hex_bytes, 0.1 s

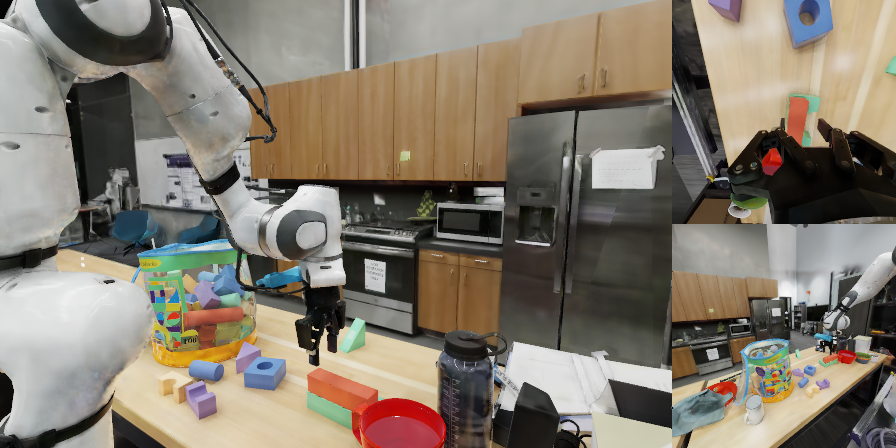R -36 369 725, 0 100 1, 56 -1 83, 60. Camera 490, 0 14 99, 100 3 0

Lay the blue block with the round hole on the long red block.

8888128157FC8077B9017
